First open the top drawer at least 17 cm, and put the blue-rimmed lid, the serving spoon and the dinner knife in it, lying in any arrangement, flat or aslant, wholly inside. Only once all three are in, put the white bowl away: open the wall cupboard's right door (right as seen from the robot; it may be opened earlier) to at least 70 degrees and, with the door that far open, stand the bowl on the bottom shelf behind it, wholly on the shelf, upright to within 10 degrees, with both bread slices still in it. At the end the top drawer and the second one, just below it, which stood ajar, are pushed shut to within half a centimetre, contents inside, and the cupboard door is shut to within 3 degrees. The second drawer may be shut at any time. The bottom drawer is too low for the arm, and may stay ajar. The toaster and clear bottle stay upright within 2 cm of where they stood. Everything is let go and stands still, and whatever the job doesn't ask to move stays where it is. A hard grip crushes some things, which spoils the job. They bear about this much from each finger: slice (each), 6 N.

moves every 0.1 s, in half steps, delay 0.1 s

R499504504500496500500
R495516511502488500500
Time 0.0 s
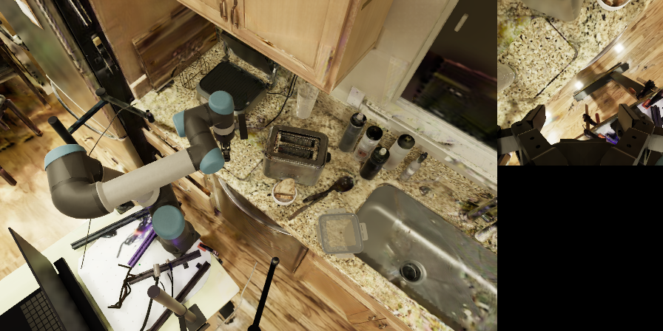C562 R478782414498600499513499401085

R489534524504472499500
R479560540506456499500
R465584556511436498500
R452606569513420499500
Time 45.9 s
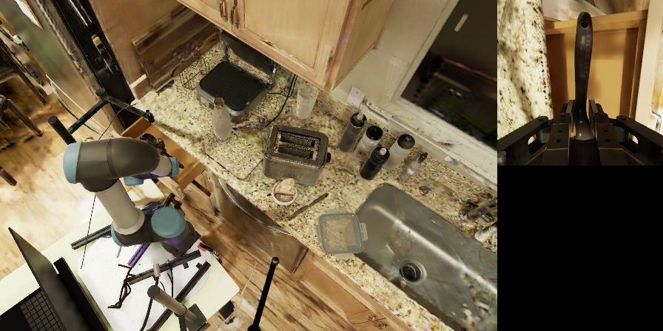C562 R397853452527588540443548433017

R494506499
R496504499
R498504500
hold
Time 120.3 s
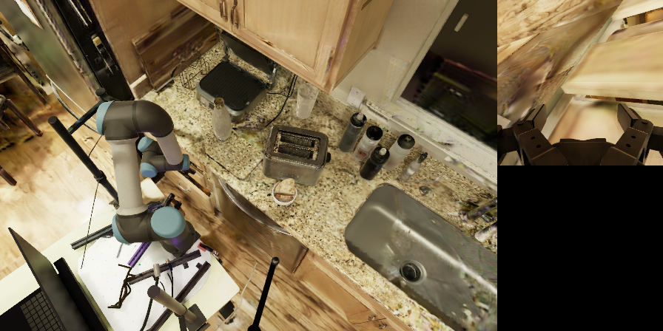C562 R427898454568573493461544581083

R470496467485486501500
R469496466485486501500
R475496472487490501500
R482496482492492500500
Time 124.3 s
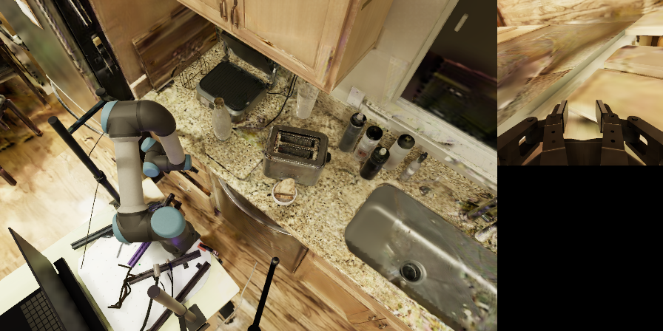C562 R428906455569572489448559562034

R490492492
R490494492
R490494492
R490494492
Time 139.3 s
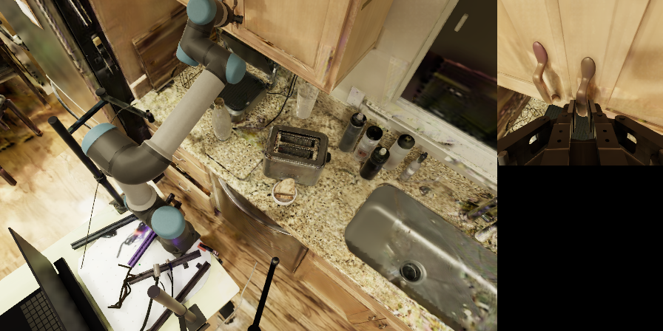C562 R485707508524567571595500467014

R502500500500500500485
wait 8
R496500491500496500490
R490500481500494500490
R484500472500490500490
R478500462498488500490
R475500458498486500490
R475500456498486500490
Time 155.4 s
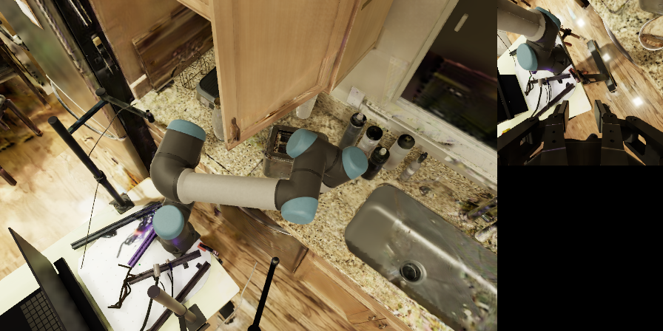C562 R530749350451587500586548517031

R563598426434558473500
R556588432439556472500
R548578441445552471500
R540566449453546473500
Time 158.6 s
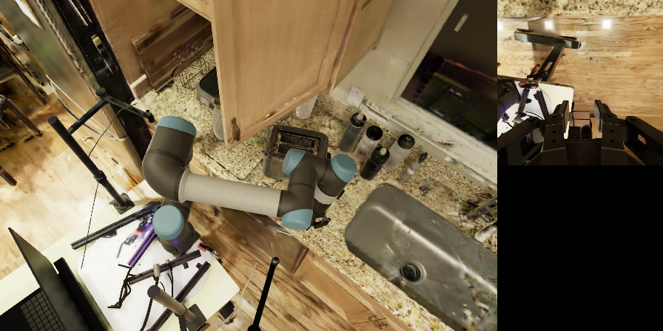C562 R545779342471592473574504433031

R508568567483568467500
R505570571483570466500
R502570572483572466500
R499570571485572466500
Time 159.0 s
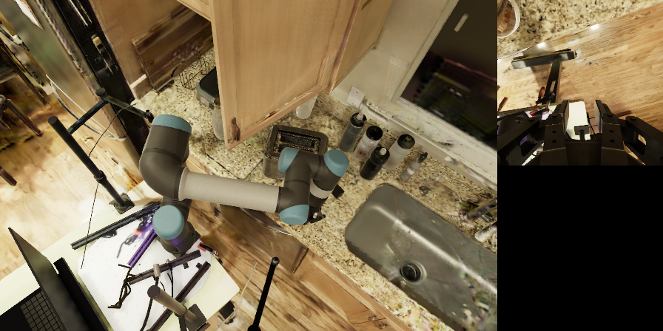C562 R546787350476593474553490416031

R497568571487570466500
R495566569488568469500
R492562566490564471500
R491558561492560472500
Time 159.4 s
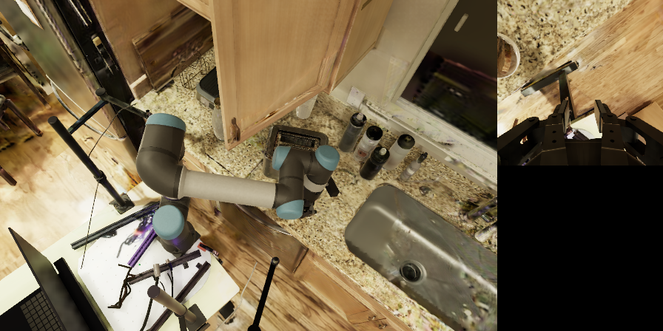C562 R546795358481595474524479405031

R490552555493556474500
R491546549495550478500
R491538541496542481500
R493530533497534485500
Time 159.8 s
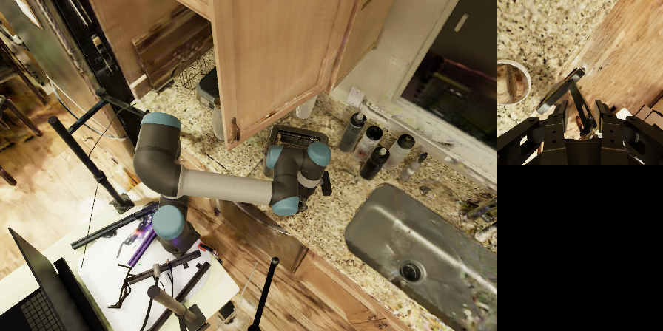C562 R545802365485596475498475403031

R495522523498524489500
R497514516500516492500
R498508508499510496500
R499504504
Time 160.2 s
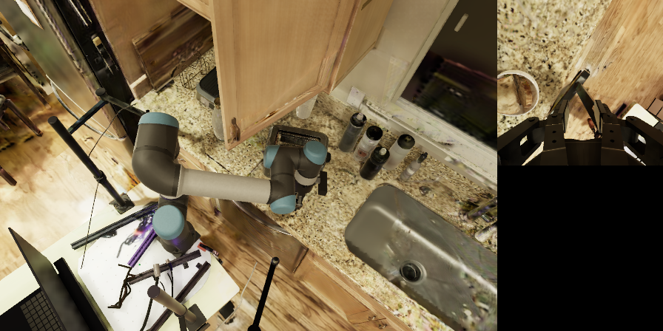C562 R544805368487596476486474404031

hold
hold
hold
hold
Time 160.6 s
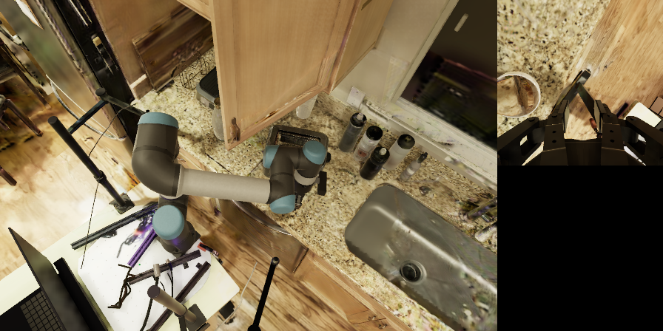C562 R544805369488596476484474405031

hold
R500500500
R499502506500504498500
R497506512499512494500
R493512521500520492500
R492518529499530487500
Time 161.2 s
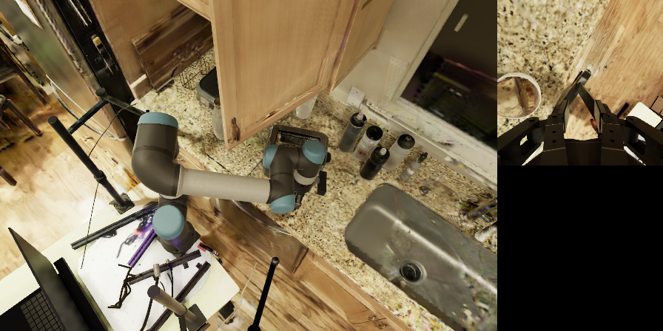C562 R544805369488596476482474405031

R487522538499538485500
R484528544498546481500
R481532551498552479500
R477534556499558475500
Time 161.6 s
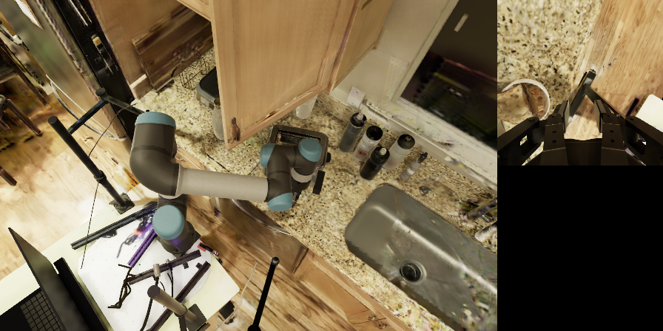C562 R542808373490597477467475409031

R474536560501564476500
R472538563502568474500
R467540564504570474500
R465542566504572474500
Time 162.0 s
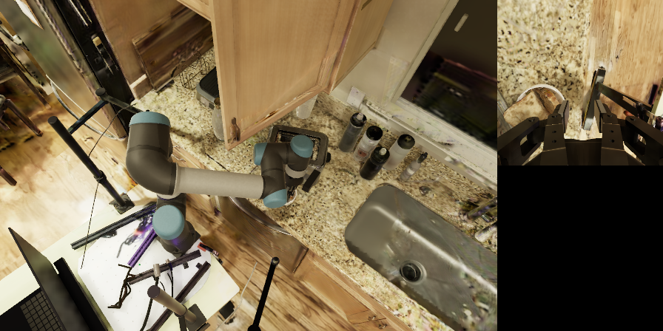C562 R539812380495597478442479421031

R463542568506574475500
R461540565506574475500
R459540565508572475500
R460538561507570477500
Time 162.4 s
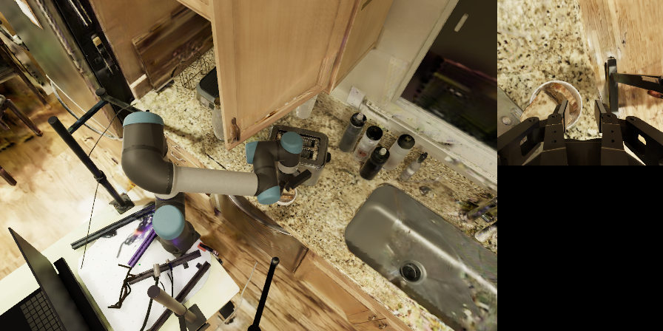C562 R535817388499598481419488442031

R461536557509568479500
R462532553508564481500
R465530548510558484500
R466526542509550486500
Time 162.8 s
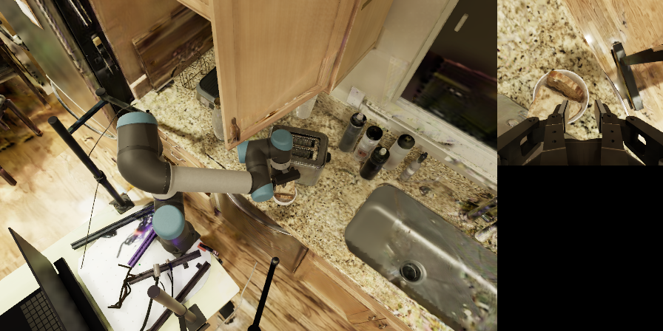C562 R530821395503599483406498467031

R472522535509542488500
R476518527506534489500
R483512521506526493500
R489508514503516495500
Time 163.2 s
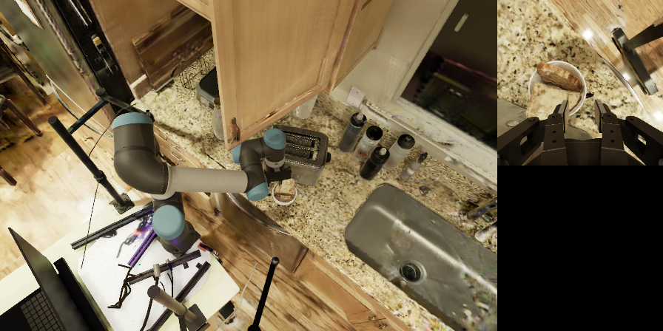C562 R527824399506599486401504485031

R494504509502510498500
R497502505
hold
hold
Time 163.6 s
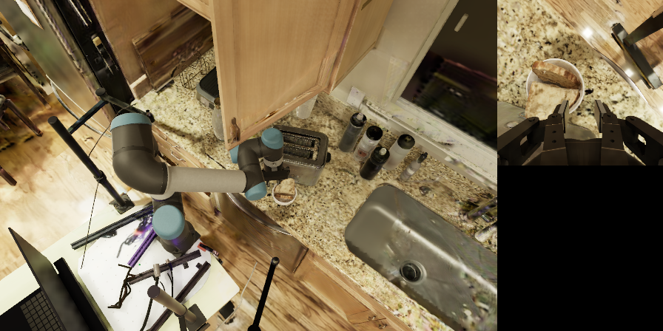C562 R526825400507599486401505491031

hold
hold
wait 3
R502510492492496498491
R501520486484494497491
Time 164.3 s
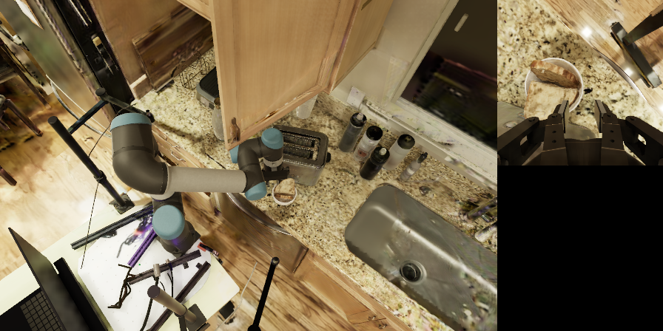C562 R526825401506599487401505491031

R501522484482492496491
R500530480478492497490
R500534480476492497487
R501536478476492497491
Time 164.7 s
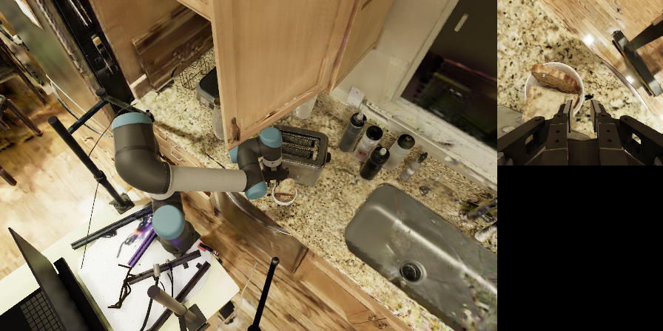C562 R526827399508598481401506488022

R500530484480494498491
R499530485486496499490
R499530487492498500500
R498530489
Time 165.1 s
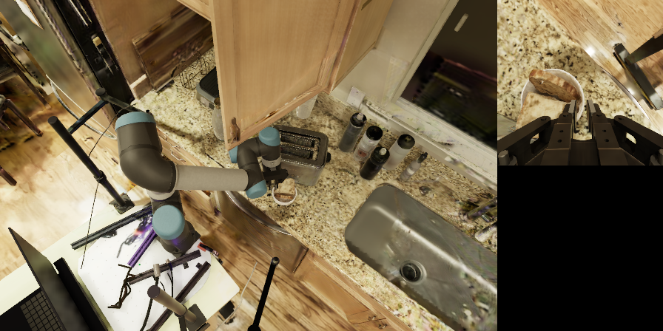C562 R526830397510596473401506485013

R500530490496498499500
R500528490
R500528490
R500526490
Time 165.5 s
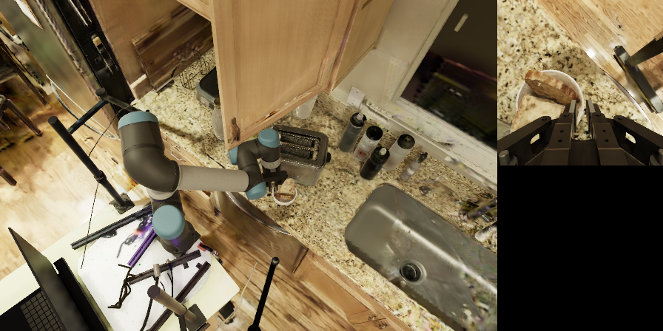C562 R526834396510595471401506484012

R500524492
R500520492
R499520494
R499518494
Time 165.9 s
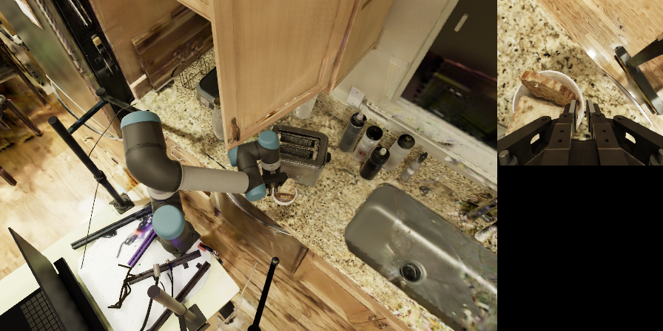C562 R526836396511595471402506484012

R499516494
R499516496
R499514496
R499514496
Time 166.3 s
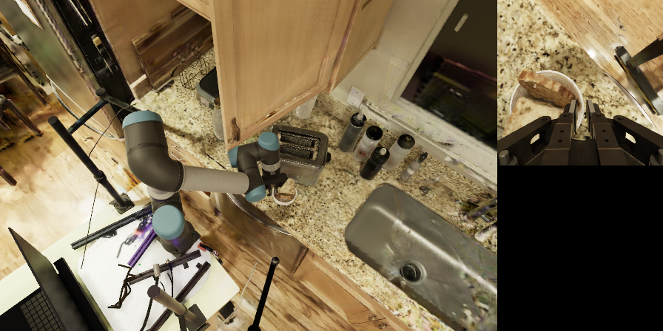C562 R526837395511595471402506484012

R499512496
R499512496
R499512496
R499512496
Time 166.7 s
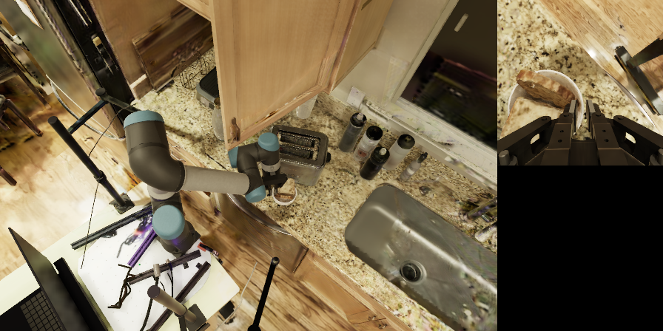C562 R526839395511595471402506484012

R499512496
R499510496
R499510496
R499510496
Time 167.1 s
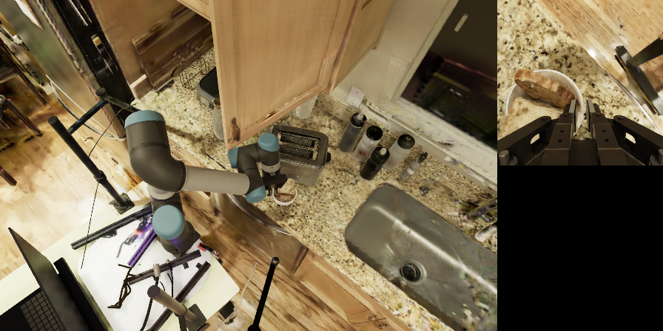C562 R526839395511595471402506484012

R499512496
R499512496
R499512496
R499508496
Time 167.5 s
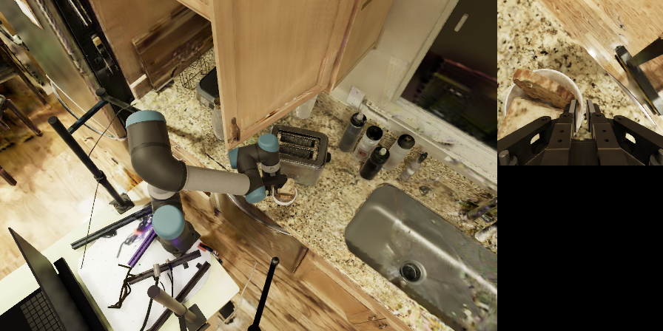C562 R526840395511595471402506484012

R499506496
R499506496498500502488
R497504495498500502488
R499504496498500502488
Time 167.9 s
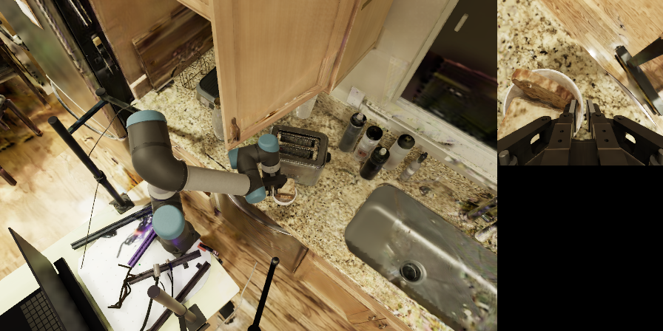C562 R526841395511595471402506484012

R498504498
R498502498500500500494
hold
hold
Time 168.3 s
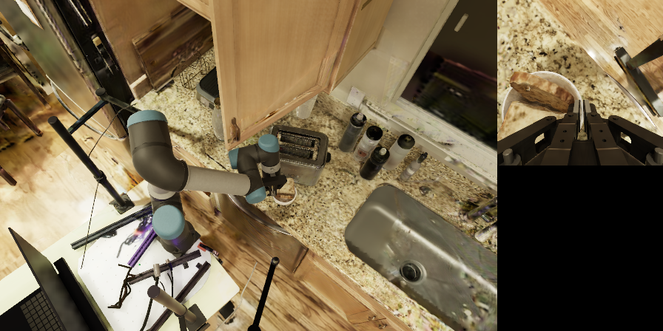C562 R526841395510595470402506484004

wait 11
R498494502
R498488502
R497488493500490500496
R499486487500480500496
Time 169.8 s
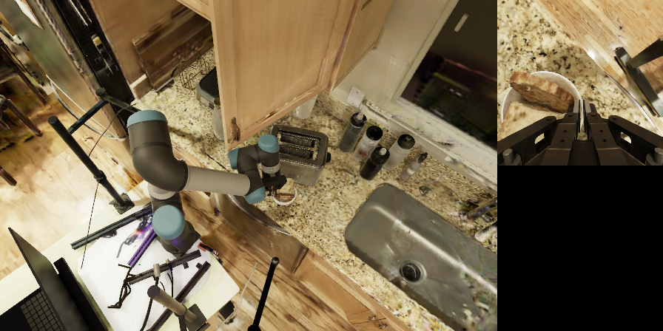C562 R526841395510595470402505483004

R500488480500470500496
R501490476500464500496
R502490474500460498496
R504492474502460498496
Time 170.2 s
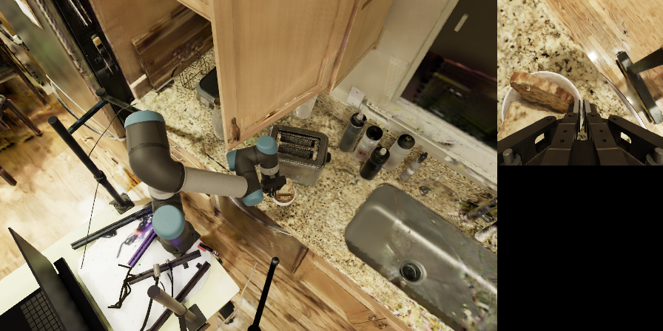C562 R526840392513595471404505473004

R504492474502458498496
R504492474502458498496
R504492480500468498496
R506492483500468498496
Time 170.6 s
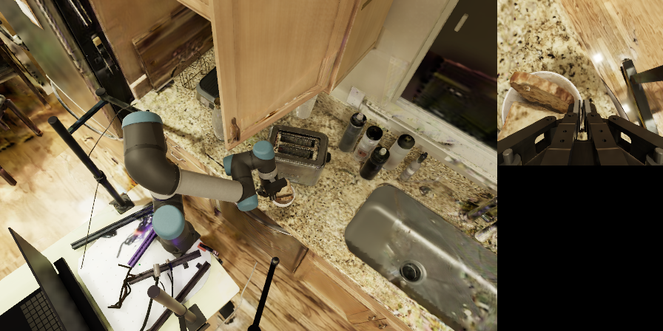C562 R526840389517595474410504457004

R506492483500470498496
R505494487500474498496
R507494487500472498496
R507494487500472498496
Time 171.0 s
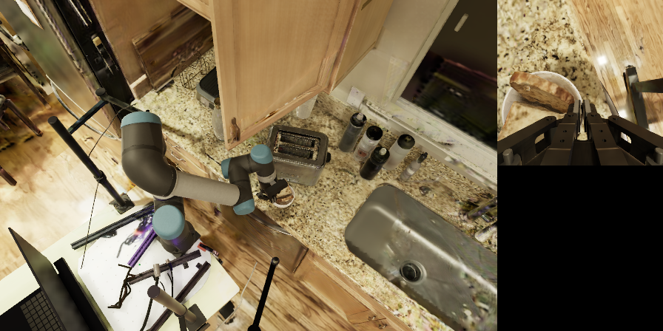C562 R526840387520595476416504446004

R506494489502474498496
R508494490502474498496
R510494490502474498496
R510494492500474498496
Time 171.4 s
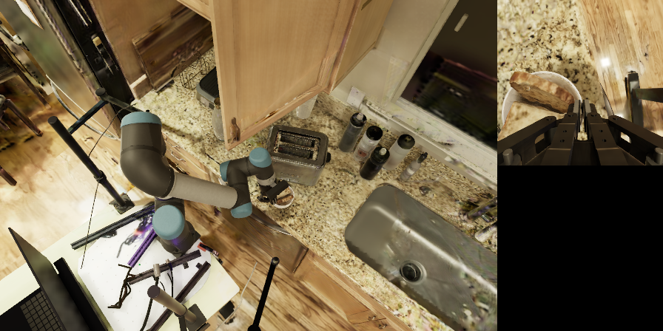C562 R527840385522595479422504437004

R510494494500480498496
R509494496500480498496
R509494496500480498496
R509494496500480498496
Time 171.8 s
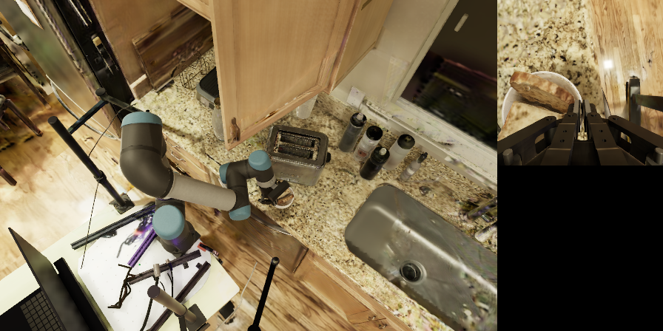C562 R528840384524595481429504430004

R509494496503480497496
R507494497503484497496
R507494497503486497496
R507494497500486498496
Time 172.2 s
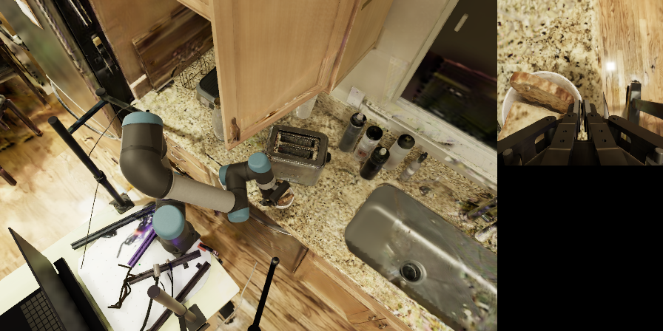C562 R528840383526595483434505425004

R507494497500488498496
R506496499500490498496
R506498499500492498496
R506500501500492498496
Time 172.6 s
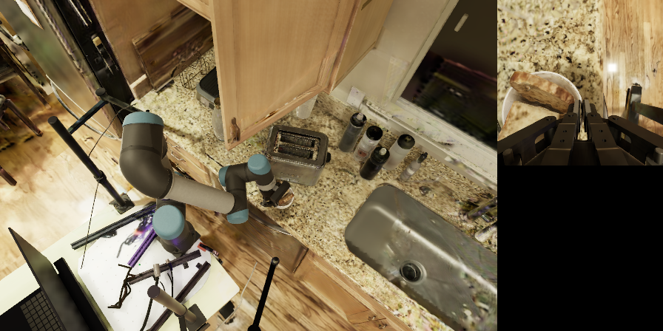C562 R529841383527595484438505421004

R504502501
R504504501
R504504501
hold
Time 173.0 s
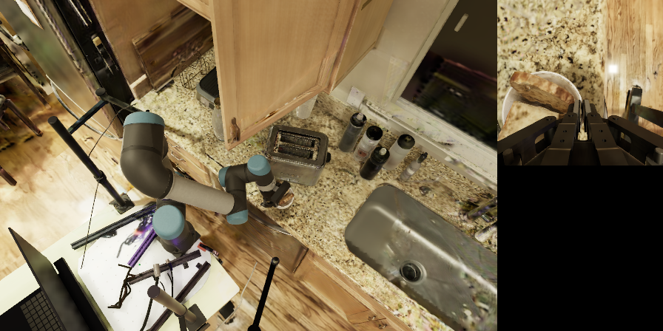C562 R529841383527595485440505420004

hold
R500502502502500500514
R500502502502500500508
R498502502502500500508
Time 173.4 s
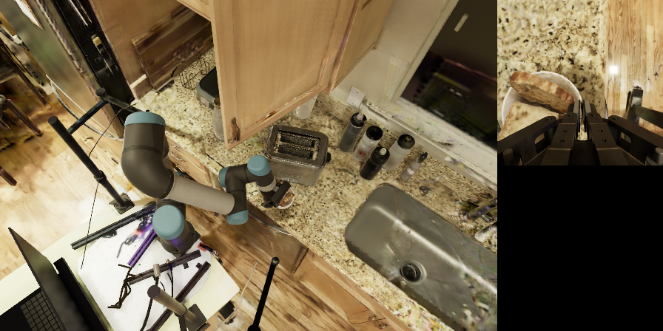C562 R530841383528595485441505420004

R498500502502500500508
hold
hold
hold
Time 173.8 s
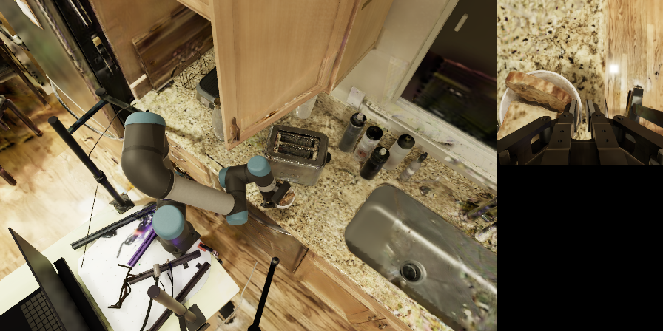C562 R529841383528595486441505420012

hold
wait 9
R502500500494500490500
R502498498487500483500
R502498498481500475500
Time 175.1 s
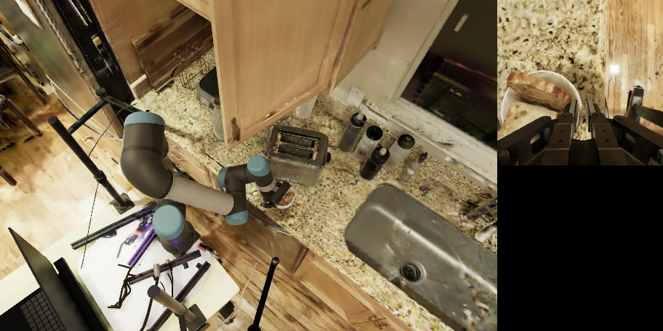C562 R530841383529595485441506420012

R502498500478500471500
R500500500476502468500
R500500500475502466500
R500502502475502466500
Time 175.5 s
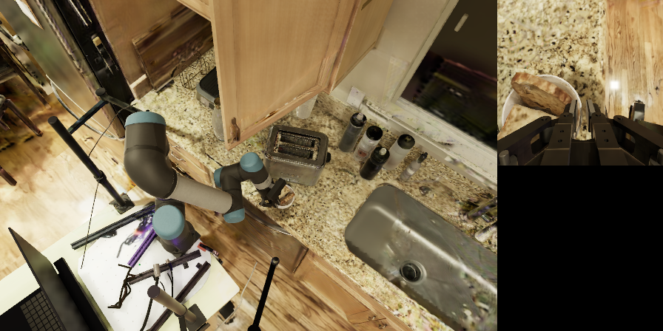C562 R530840382539589477441506419012

R500502502475502466500
R498504502475502466500
R498504502475502466500
R498504502478502471500
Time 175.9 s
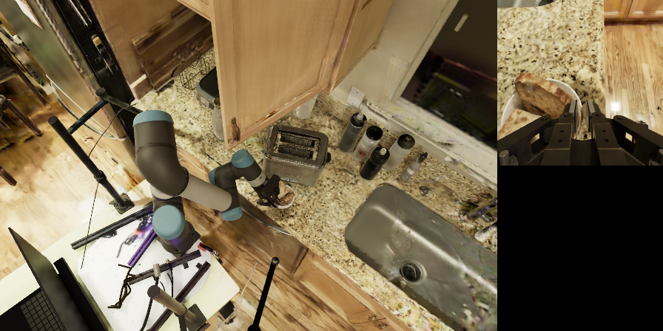C562 R530840382552579468441505419012

R498504502481502475500
R498506502486502480500
R498508502489502485500
R498508502492500490500
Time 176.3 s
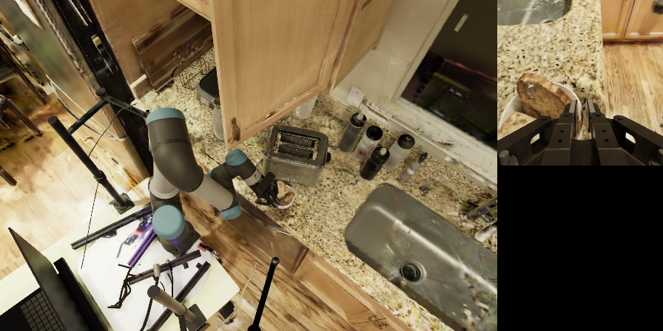C562 R530840382560570461441505419012

R498506502495500493500
R498506502497500497488
R498504502498500498488
R498504502500500500488
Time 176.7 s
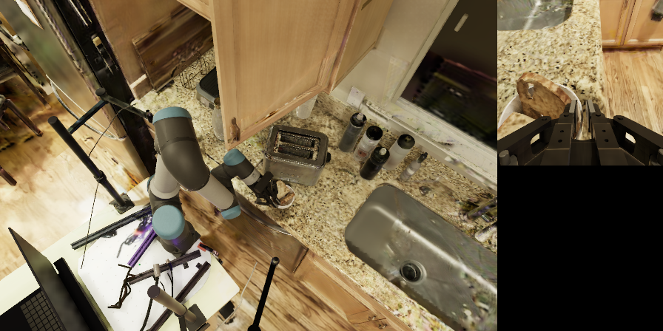C562 R530841382562567459441506419012

R498504502
R498502500500500500495
hold
hold
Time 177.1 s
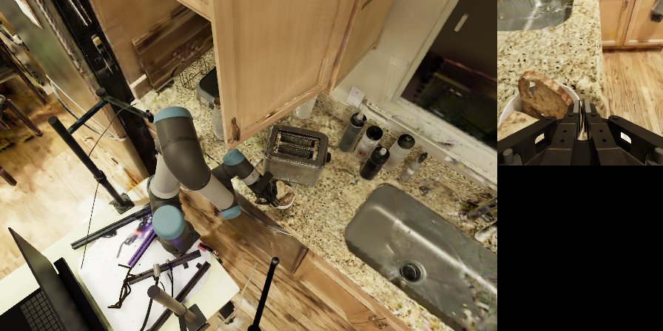C562 R530841383562566459441506419004

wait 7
R498496500
R498488500
R498482500
R500476500
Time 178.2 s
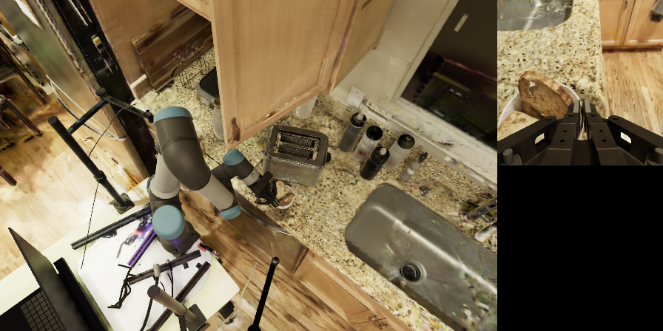C562 R530841382562567459441505419004

R498466498
R499458496
R497452493
R496448491
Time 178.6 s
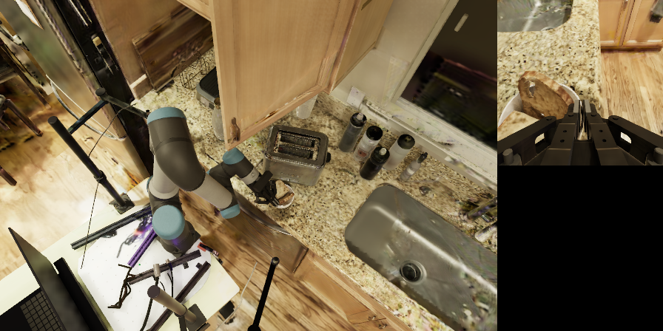C562 R529838382562567459441505419004

R494446490
R494446489
R496456491
R497468493
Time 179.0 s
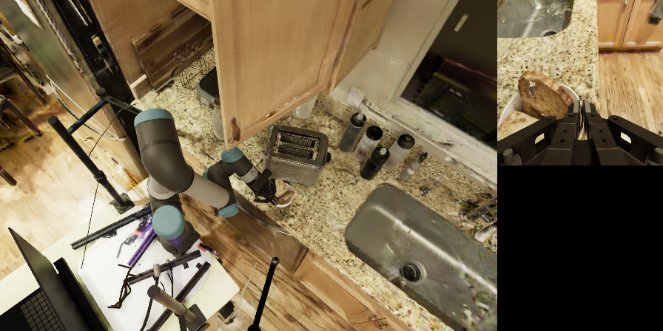C562 R529833381562567459441505419004

R501478496
R501486496
R503490497
R502492498
